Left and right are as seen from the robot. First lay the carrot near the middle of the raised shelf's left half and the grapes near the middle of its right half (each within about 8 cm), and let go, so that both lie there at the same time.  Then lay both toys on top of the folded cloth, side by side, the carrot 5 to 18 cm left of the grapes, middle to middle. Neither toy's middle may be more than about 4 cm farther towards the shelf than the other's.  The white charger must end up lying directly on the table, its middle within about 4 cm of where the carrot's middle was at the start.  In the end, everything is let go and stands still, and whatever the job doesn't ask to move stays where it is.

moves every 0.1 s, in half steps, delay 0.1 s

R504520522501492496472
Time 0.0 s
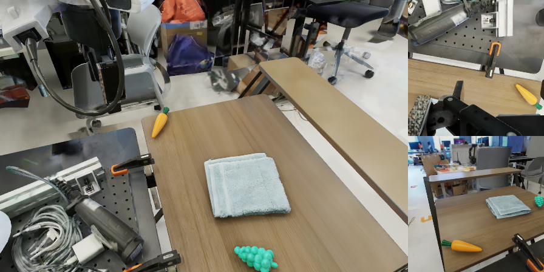C543 R457566348487599507450487585090e366458292

R509540545503486493472
R510558565502480489474
R507554558503482493486
R508560562503480493500
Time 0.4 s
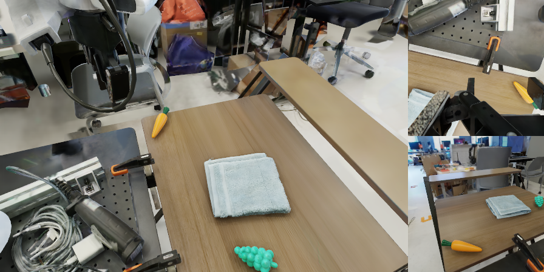C543 R458570353490599507445489582064e369457293

R512560565504476491500
R516566574506472489500
R509554559506478491500
R510558561507476493500
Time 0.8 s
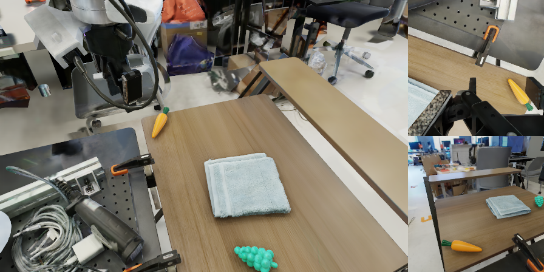C543 R460577362494600507435491576062e377455297

R512560565508474490500
R514566575510472488500
R509554559506478491500
R508556562507476493500
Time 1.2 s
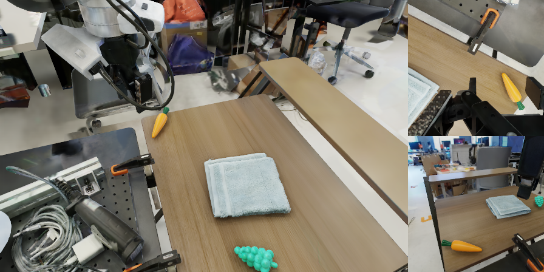C543 R461585370498600509426493567062e386453303

R513558567508474490500
R517562578510470490500
R516548562509478492500
R517554566509476492500
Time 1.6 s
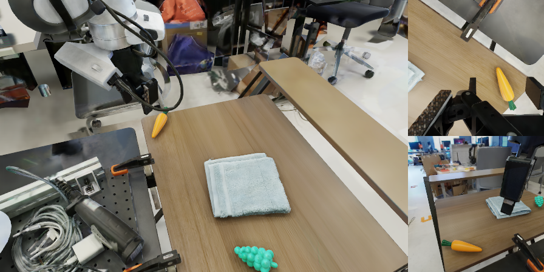C543 R462593378502599512418495557062e395453310

R520556572511474492500
R522562581512470490500
R517552568509478492500
R517556570509478492500
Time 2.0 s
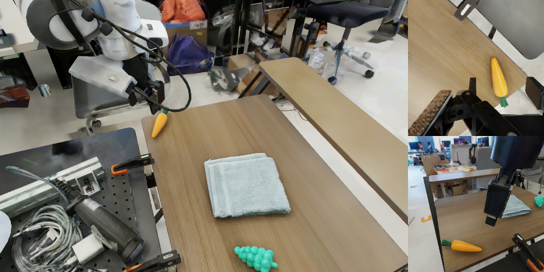C543 R463600387504598517411496546062e403455318

R520558574509476492500
R521560577511474492500
R519554568509480492500
R521550559509484494500
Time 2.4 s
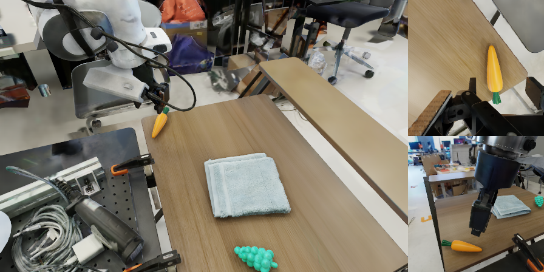C543 R464608396506598521407498536062e412459327

R522544551507486495500
R523538547507488495500
R520532541507490495500
R517526537507492497500
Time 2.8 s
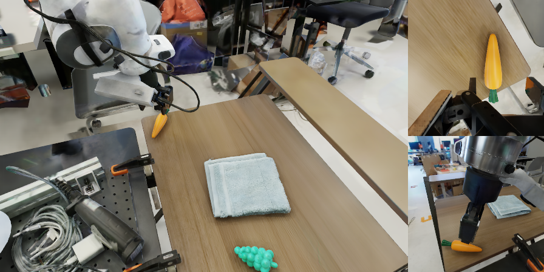C543 R465614402506597524404499529062e419463334

R516520532506492497500
R515516528506494497500
R515514526506494497500
R513514524506494497500
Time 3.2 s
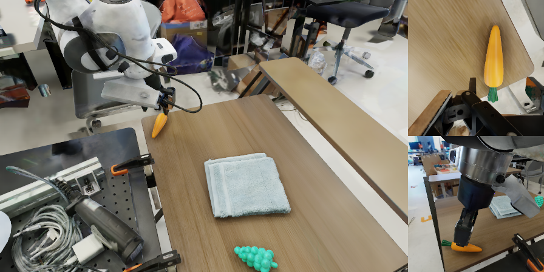C543 R466617406506596526403499526062e423466336

R513514524506494497500
R514510518506496497500
R513506514504498497500
R512502510
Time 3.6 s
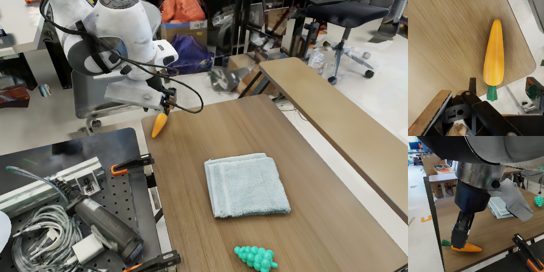C543 R466619408505596527403499524062e426468337

R512500508
R512498508
R509498506
R509500504
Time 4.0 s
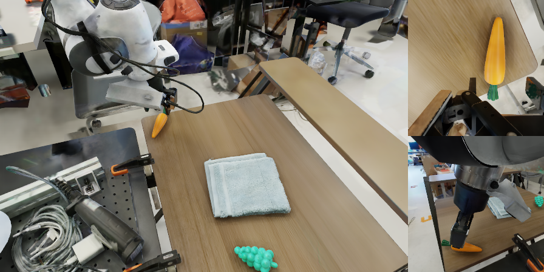C543 R466619408506596528403499524062e426469338

R507500503
hold
hold
hold
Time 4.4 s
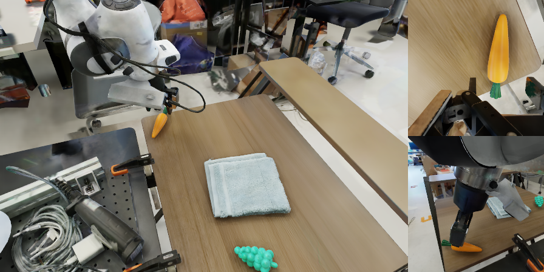C543 R468619409506596528403500523062e427469338

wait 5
R498504498498498509500
R494510499495494519500
R492514501493494530500
R494516503491492536500
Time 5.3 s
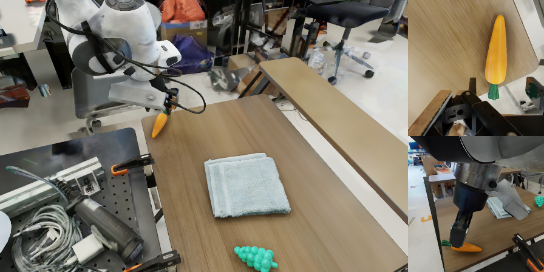C543 R467620409502596527403496522062e428469337

R499526504493494528500
R501532504495496517500
R496538503498496509500
R492540500497496505500
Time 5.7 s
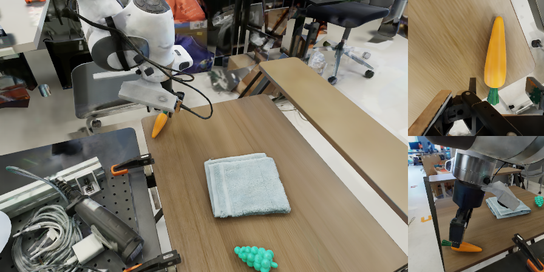C543 R467623409490596525404484521062e432472337

R494534499
R498528500
R502524502
R502522502
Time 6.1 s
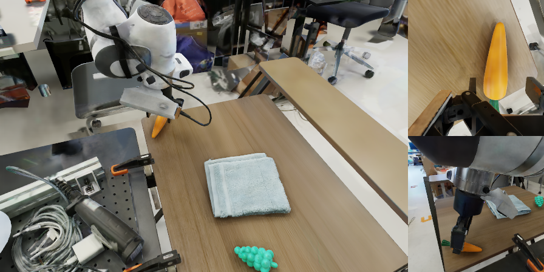C543 R466627409488596525404483521062e435474338

R502520500
R502514500
R502510500
R502506500
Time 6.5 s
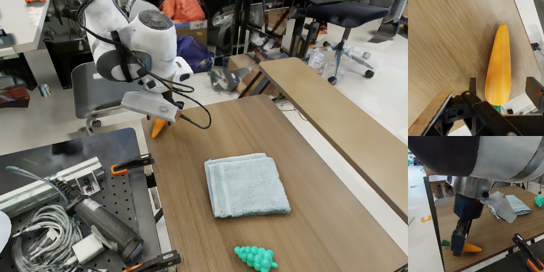C543 R466629409488596525404483521062e436476339

R502504500
hold
hold
hold
hold
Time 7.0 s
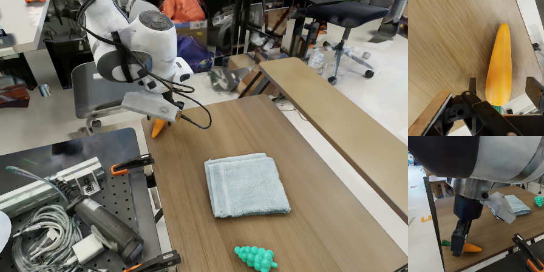C543 R466630409488596525404483520062e436476339

R504502497
R504500497
R504500497
R504500497
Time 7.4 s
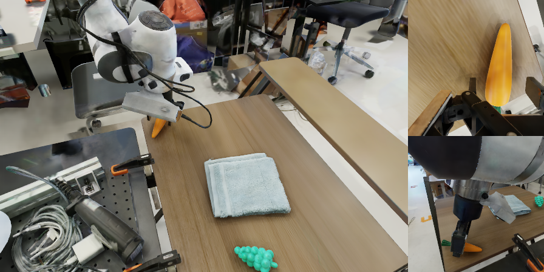C543 R466630410488596524403483519062e437476339

hold
hold
hold
hold
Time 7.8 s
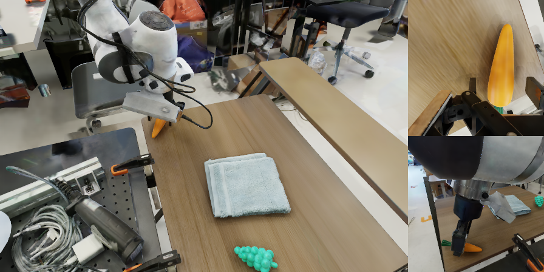C543 R467630409488596524403483520062e437476339

hold
R498500500500500502460
R498500500500500502460
R498500500500500502460
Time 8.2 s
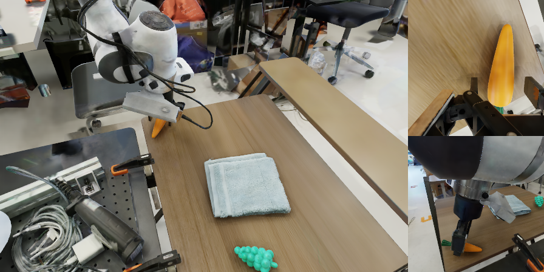C543 R467630409488596524403483520054e437476339

R498500500500500502460
R498500500500500502463
R498500500500500502472
R498500498500500502474
